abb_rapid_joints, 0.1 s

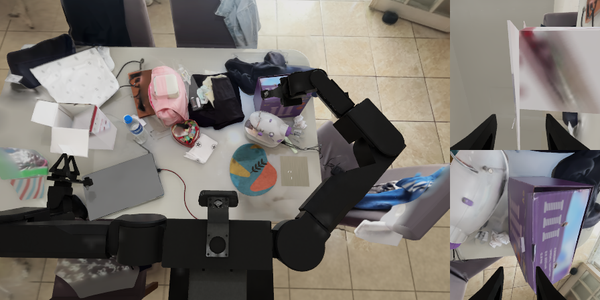R joints -94 43 89 -80 -64 60 67, 518 -234 292, 30 4 -95, 94 15 30, 30. L joints 15 -91 -92 89 12 83 14, 288 579 220, 99 -4 12, 12 2 -99, 43. Camera 2 -17 1172, 32 0 -95, 2 -100 0
T_ROB_R: MoveAbsJ [-93.8,43.2,88.9,-80.4,-63.7,59.6,67.5], vmax, fine, tool0;
T_ROB_R: g_MoveTo 29.6;
T_ROB_L: MoveAbsJ [15.4,-91.2,-91.5,88.6,12.0,82.7,14.0], vmax, fine, tool0;
T_ROB_L: g_MoveTo 42.9;

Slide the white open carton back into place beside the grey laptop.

T_ROB_R: g_MoveTo 30.0;
T_ROB_L: MoveAbsJ [13.3,-96.9,-93.3,94.5,9.7,80.1,11.0], vmax, fine, tool0;
T_ROB_L: g_MoveTo 43.9;
